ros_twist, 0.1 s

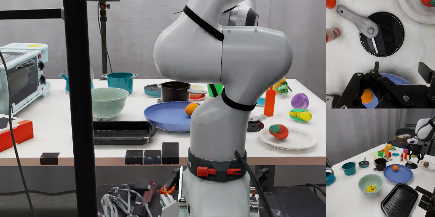R 500 -114 90, 2 1 -100, -99 15 -1, 79. Camera -755 99 480, 95 1 -31, 1 -100 0

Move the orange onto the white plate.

twist: {linear: {x: 0.162, y: 0.204, z: 0.038}, angular: {x: 0.01, y: -0.01, z: 0.97}}
gripper: {position: 0.079}
